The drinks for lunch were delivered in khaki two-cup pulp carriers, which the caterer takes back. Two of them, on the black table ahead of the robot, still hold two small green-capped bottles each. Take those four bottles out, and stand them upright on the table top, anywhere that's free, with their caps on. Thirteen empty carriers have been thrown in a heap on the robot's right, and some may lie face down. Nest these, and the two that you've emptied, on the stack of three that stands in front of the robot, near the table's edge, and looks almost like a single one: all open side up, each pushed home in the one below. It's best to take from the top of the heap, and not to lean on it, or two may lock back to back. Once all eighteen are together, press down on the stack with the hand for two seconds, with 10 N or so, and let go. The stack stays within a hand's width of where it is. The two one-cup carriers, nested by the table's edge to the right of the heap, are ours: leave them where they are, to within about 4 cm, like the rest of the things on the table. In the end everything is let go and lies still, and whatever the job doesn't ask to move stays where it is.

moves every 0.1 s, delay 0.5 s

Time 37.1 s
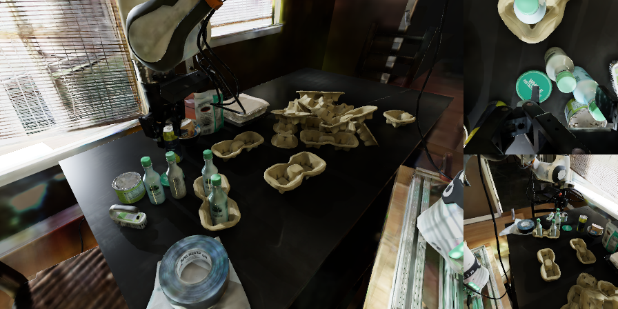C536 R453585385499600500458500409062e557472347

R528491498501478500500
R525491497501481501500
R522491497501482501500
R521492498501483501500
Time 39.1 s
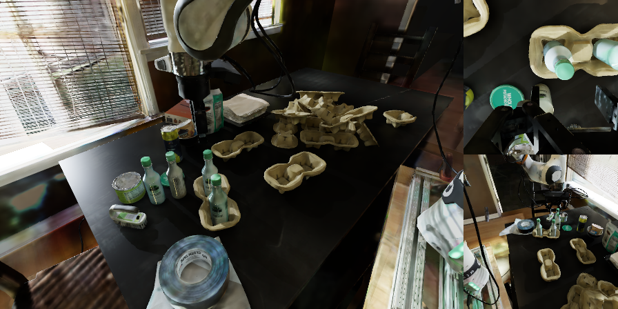C536 R473582383501600499525499403062e571460346

hold
R498501501
R498501501
R498501501
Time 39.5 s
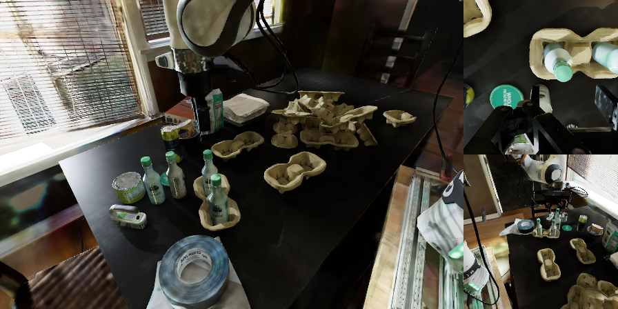C536 R475581383500600500527500404062e573459346

R498501501
R498501501
R498501501
R498501501
R498501501
R498501501
R498501501
R498501501
R498501501
R498501501
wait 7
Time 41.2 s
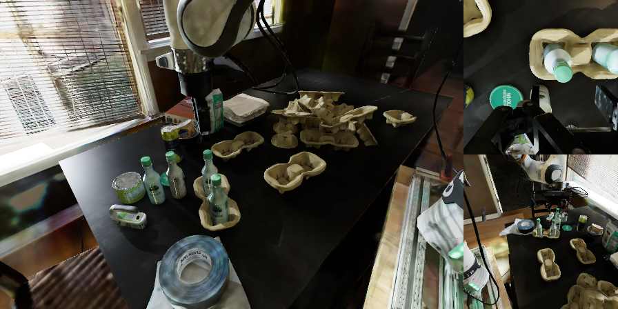C536 R474581384500600500527500404062e573459346

R502510499
R503521498
R504535497
R504546497
R505540496
R504537496
R503533497
R502528497
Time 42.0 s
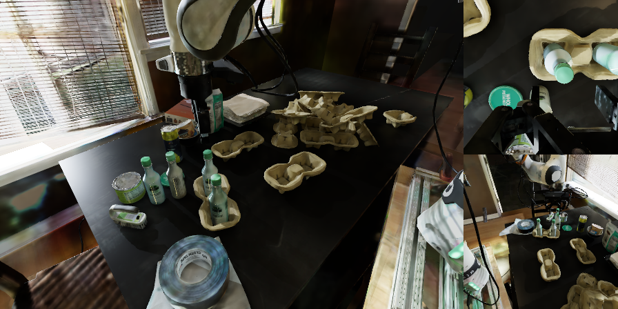C536 R474583384501600500527499404062e571460347

R502526497
R502517497
R502509497
R502503497501502501460
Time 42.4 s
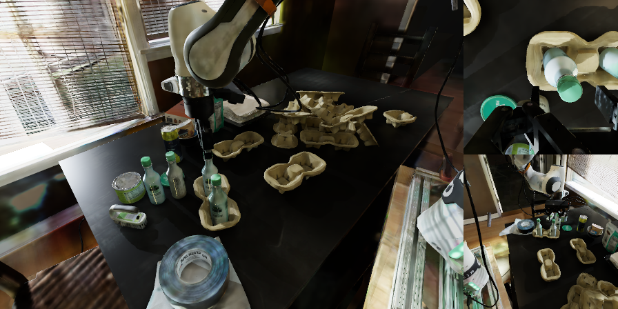C536 R475596383501600499528499404062e567464350

R501500498501502501460
R502499497501501501460
R503500498501501500460
R504499498501500500463
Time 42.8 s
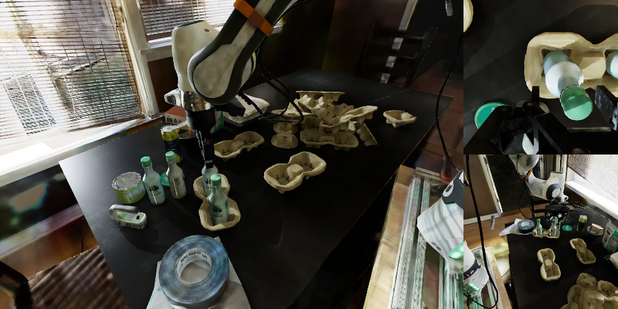C536 R475604383501600499528498404062e564467352

R504498499500500500473
R504498500500500500475
R503498501500500500476
R503490501500500500476
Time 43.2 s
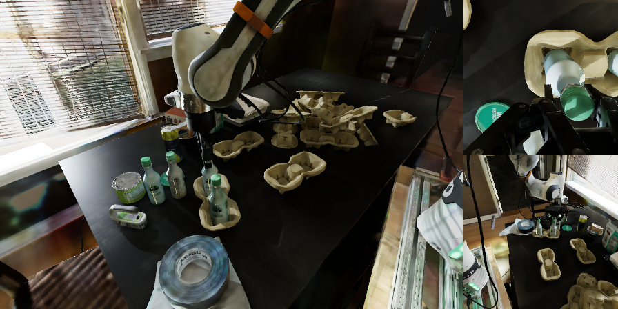C536 R475604383500600499527499404033e564468352

R502481500
R501468500
R500456500
R501452498
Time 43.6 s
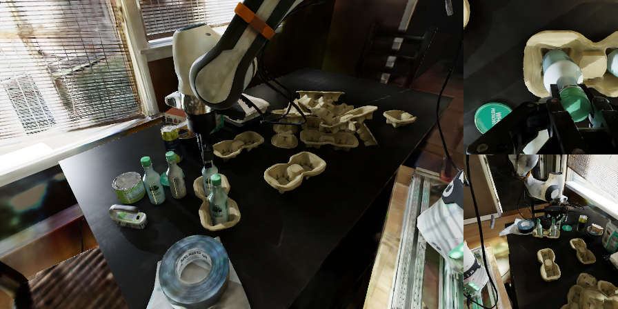C536 R475604382500600500526500404025e564467351

R502452496
R502466494497500499490
R502480492496500499490
R501491492496500499490
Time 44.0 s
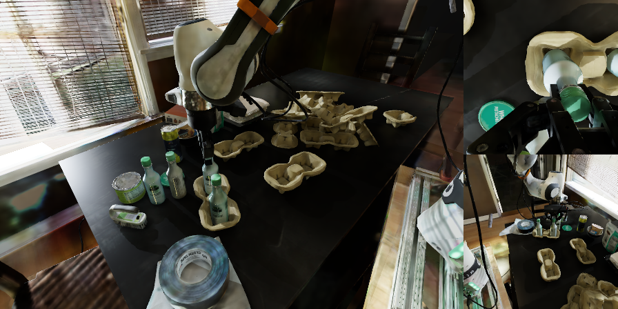C536 R475599384499600502526502404025e566465349

R500497492496500499490
R499498493496500499490
R498497495496499500490
R497496498
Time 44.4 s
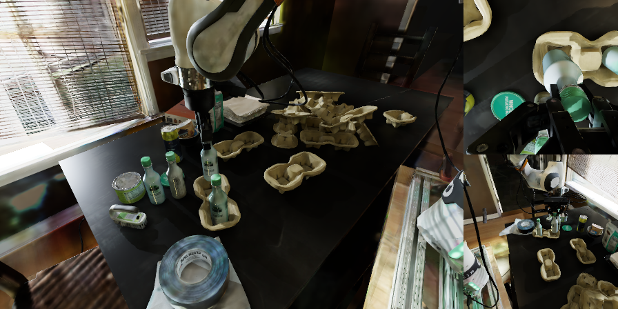C536 R476588384499600504526504404025e570461347

R497496501
R497497502
R497497501
R498499500
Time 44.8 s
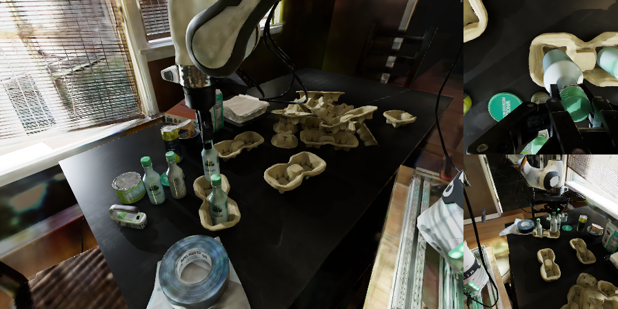C536 R476588382500600501526501403025e571460346

hold
hold
hold
hold
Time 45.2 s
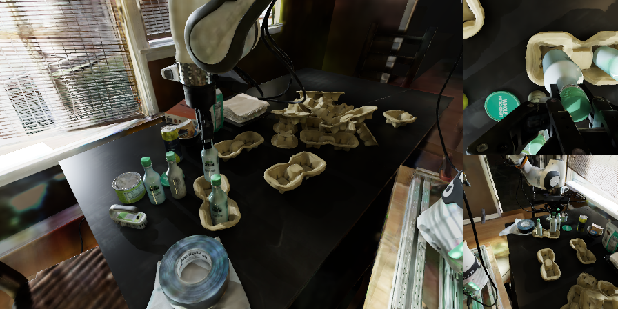C536 R476587383500600500527500404025e571460347

R494501492
R488502483
R479502473
R471504465
R468505464
R462507469
R458509475
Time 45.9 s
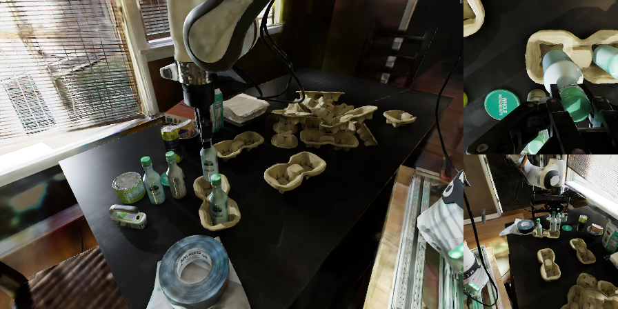C536 R475587381500600499527500404025e571460346

R454509481502503499490
R450511490502503499490
R447513497502502499490
R447515504503502499490
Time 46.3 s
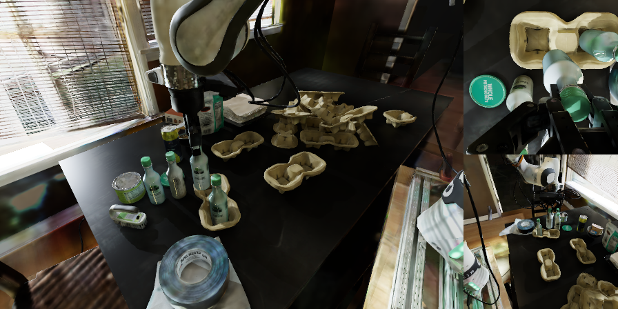C536 R468586370499600499529499404025e568462344

R455526508503502499490
R464535509504502499490
R474536509504502498490
R483536509504501498490
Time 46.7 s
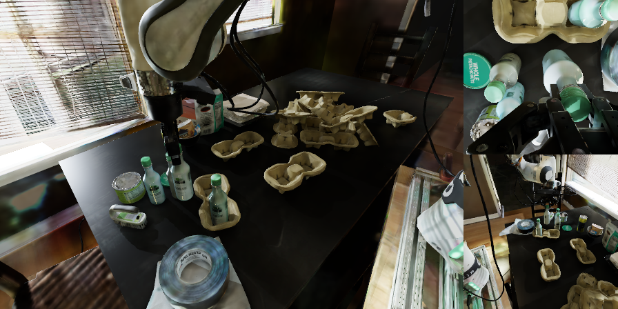C536 R457586363499600497528497404025e562466344

R488531508505501499490
R492526508505501499490
R493519507505501500490
R493517506505501501490
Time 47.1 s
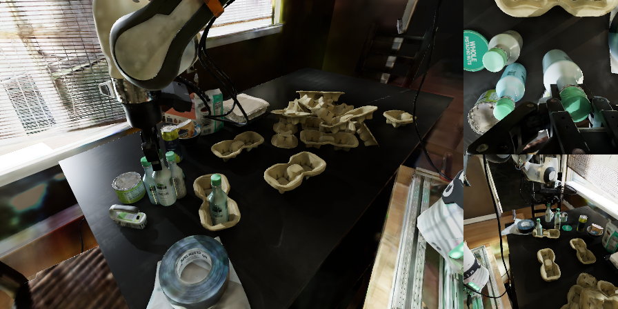C536 R446590363499600496527496404025e554474346

R493516506505501501490
R493516506505501501490
R493517506505501502490
R493518506505501502490
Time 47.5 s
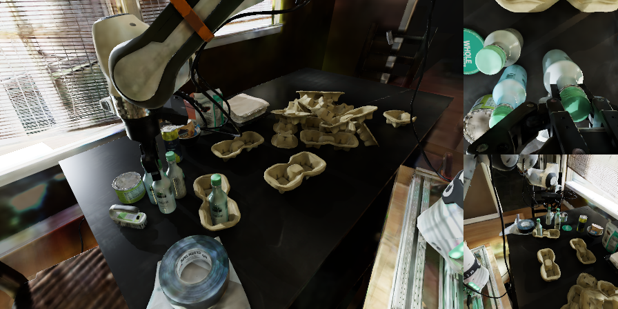C536 R445598363501600495527495404025e550480347

R494519506506501502490
R494516506506501501490
R494514506505501501490
R494511506505501502537
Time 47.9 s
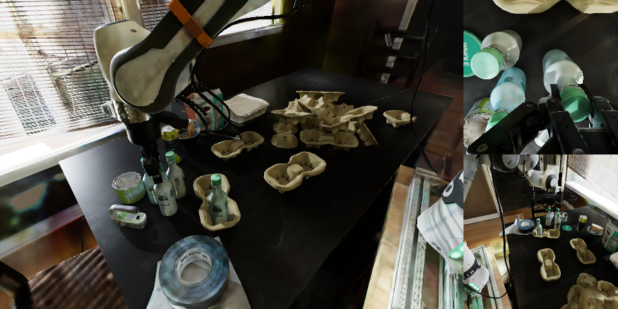C536 R445600363502600495527495404025e549481348

R493509506505502502537
R493508506505502502536
R494509506505501502527
R496509504504501501517
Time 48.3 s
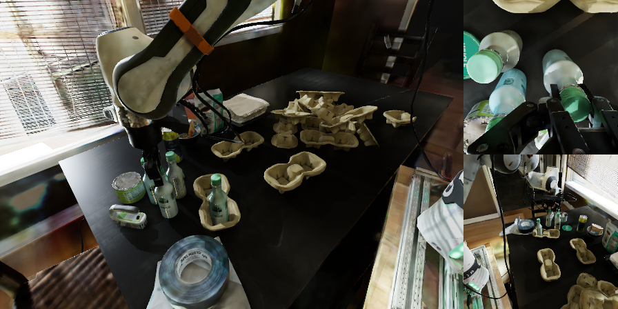C536 R445603363502600495527495404025e548482348

R498509502503500500508
R499507501
R499503501
hold
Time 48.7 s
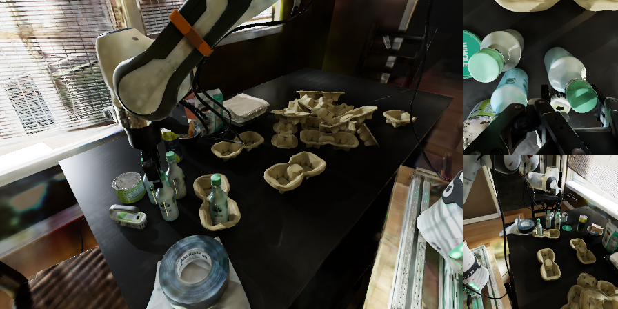C536 R444603364501600497527497404049e548482347

R499498501
hold
hold
hold
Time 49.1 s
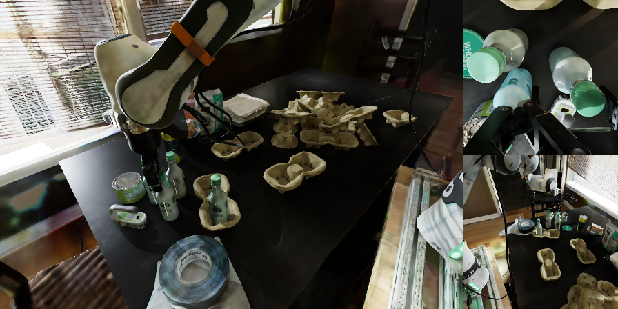C536 R443606364501600500527500404062e547483347

R502500499
R502500499
R502500499
R502500499
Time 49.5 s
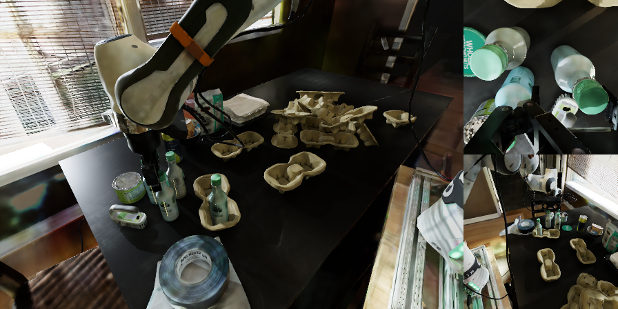C536 R443605365500600500526500404062e547484347

R502500499
R502500499
R502500499
R502500499
R502500499
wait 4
R501490500
R501481500
R501461500
R501443501
R514436498
R528436494
R543455490
R555473486
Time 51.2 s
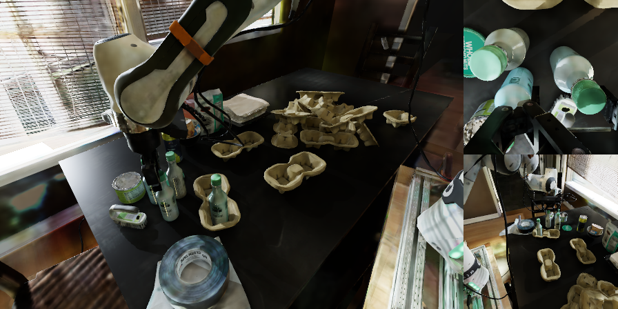C536 R443604364501600500527500404062e547483346

R559487484
R559493484497501501500
R557494484497501503500
R555493486498501504500
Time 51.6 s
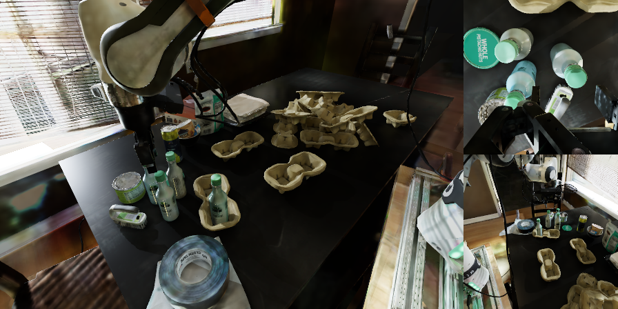C536 R444588365501600502527502404062e553475345

R551491487498500504500
R545490488498500504500
R538490490498500504500
R530492492499501504500
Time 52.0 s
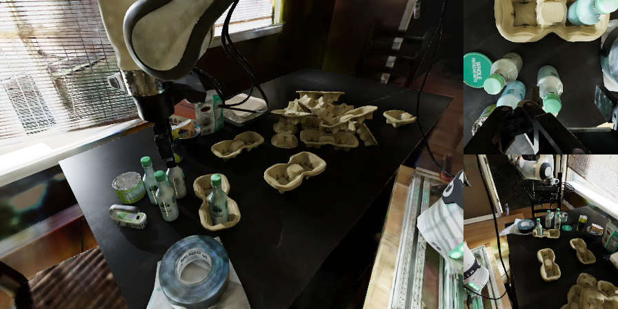C536 R459584361503600502527501404062e562465342

R524493493499501504500
R518494494499501504500
R514495495498501504500
R512495496498501504500
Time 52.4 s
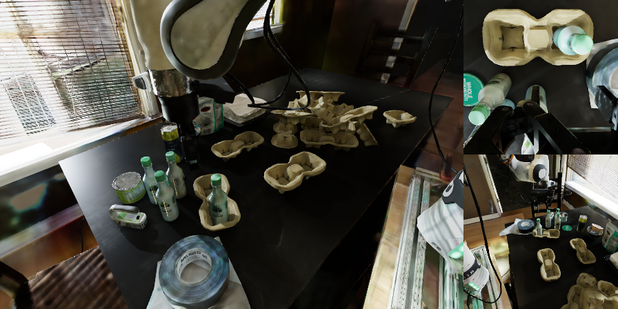C536 R473583358504600501527500404062e572458338

R511495497498501504500
R511495497498501504500
R511494496498501504500
R509494497498501504500
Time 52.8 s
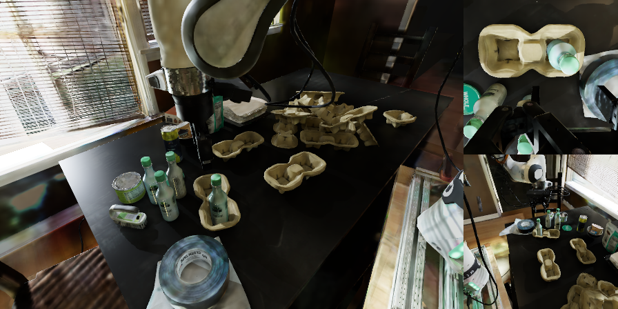C536 R479582357504600502527500404062e576455336

R506494497499501504500
R503495498499500504500
R501496498499500504500
R501496499499501504500
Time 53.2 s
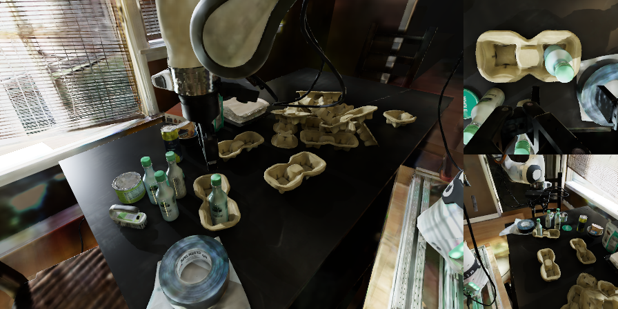C536 R481582356504600501527500404062e578454335

R500496499499501504500
R501496499499501503500
R502497499
R501498499
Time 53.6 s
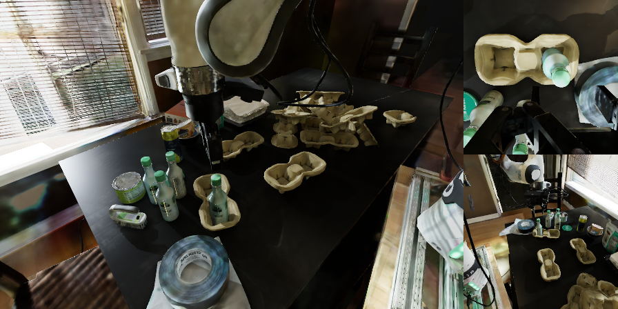C536 R483582356504600501527500404062e580453334

hold
hold
hold
hold
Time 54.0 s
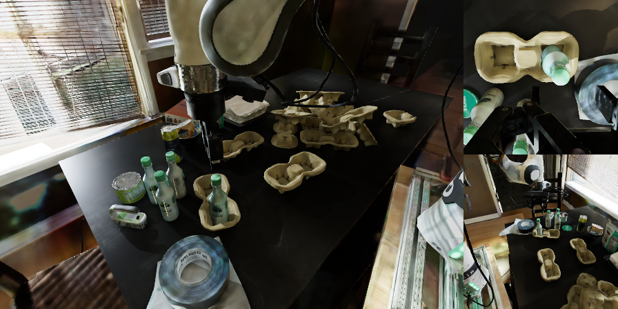C536 R483581356501600500526500403062e581452334

hold
hold
hold
hold
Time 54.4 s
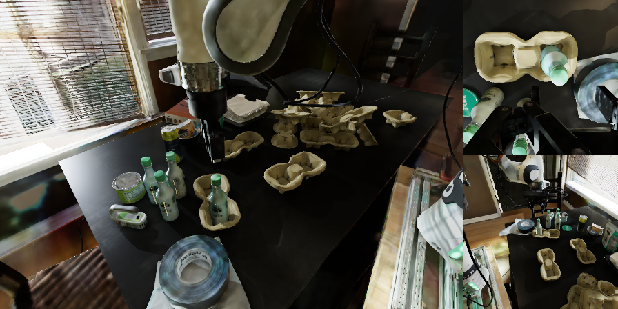C536 R484581355501600500526500403062e582452333

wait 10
R498499501
R498499501
hold
hold
hold
hold
hold
R501511500
R500522500
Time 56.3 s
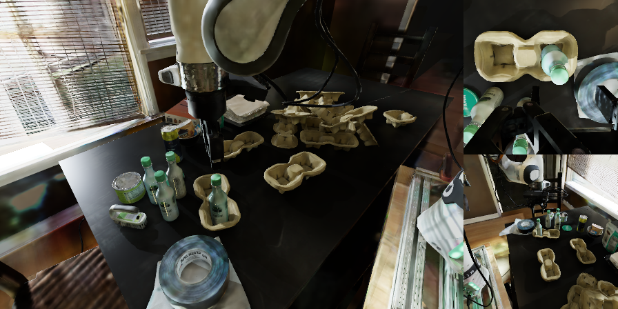C536 R483581355500600500526500403062e581452334

R500536501
R500546501
R502540502
R503537503
R503534503
R502529502
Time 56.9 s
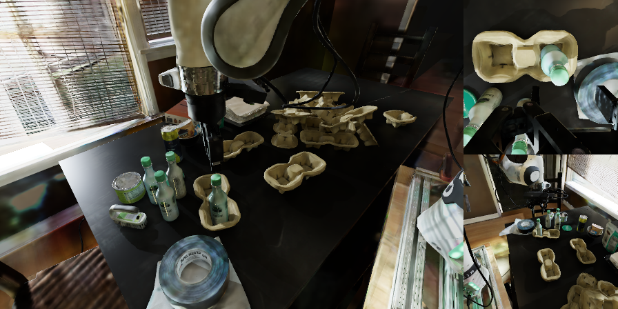C536 R483585355500600499526499403062e579453335

R502527502
R502518501
R502510501
R501503501503500501460
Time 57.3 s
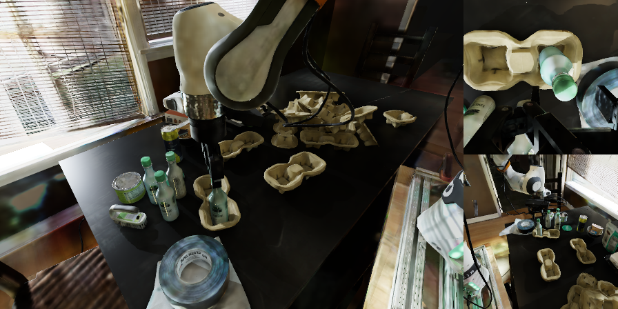C536 R483597355501600497526497404062e572457339

R501500501503500501460
R501499500502500500460
R503499500502500500460
R503499500501500500463
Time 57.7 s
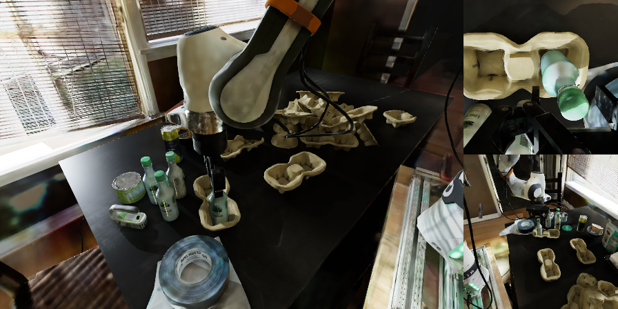C536 R483604355501600497526497404062e569460341

R503499500500500500473
R503500501500500500475
R503500501500500500475
R503491500500500500475
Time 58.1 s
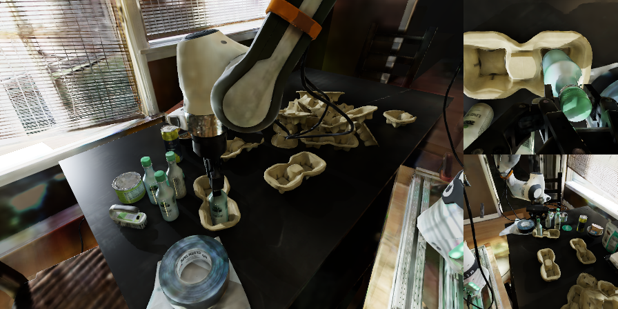C536 R482604355500600499526499404032e568460341

R503482500
R503469500
R502457500
R503451499
R504450497
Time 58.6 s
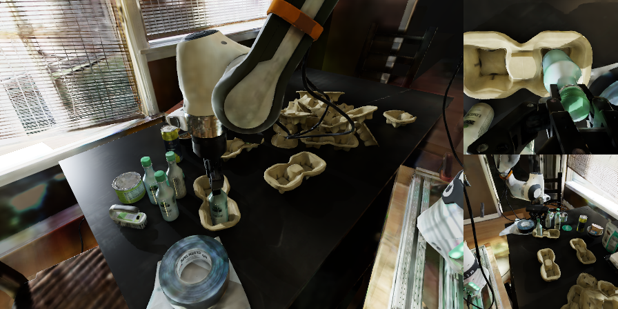C536 R482604355500600500526500404025e569460340

R504462495
R504476494497499499490
R504487494497499499490
R504494494496499498490
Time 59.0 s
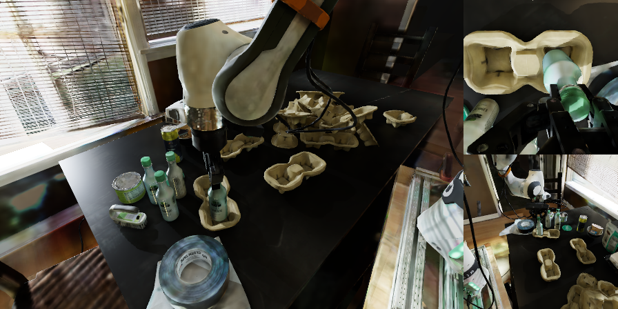C536 R482598357499600502526502403025e571458339

R503495494496499498490
R502495494496499498490
R500494496497499499490
R499494498
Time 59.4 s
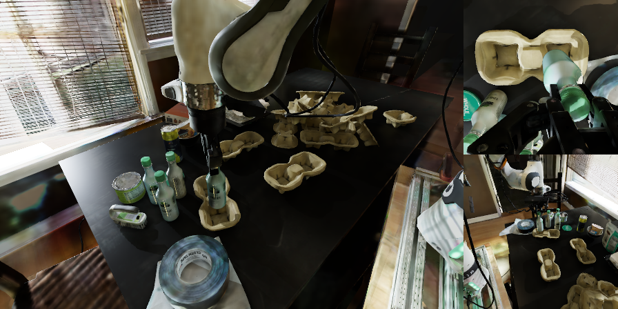C536 R482588357498600503525504403025e577454336

R497495499
R497497500
R497499500
hold
